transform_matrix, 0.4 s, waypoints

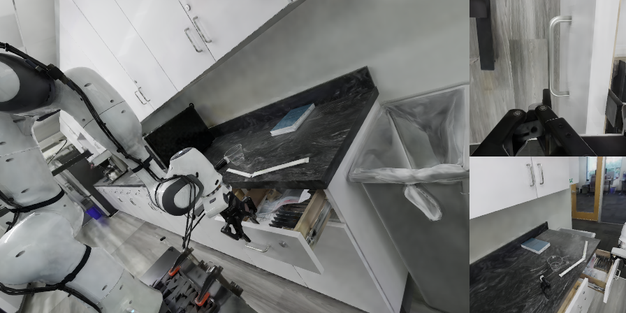R 372 -110 -62, 9 0 -100, 100 3 9, 55. Camera 120 -692 382, 50 81 -30, 62 -58 -53
matrix: -0.026 0.996 0.090 0.372 1.000 0.026 0.000 -0.110 -0.002 0.090 -0.996 -0.062; gripper: 0.055

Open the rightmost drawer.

matrix: -0.048 0.997 0.056 0.359 0.999 0.048 -0.001 -0.112 -0.003 0.056 -0.998 -0.061
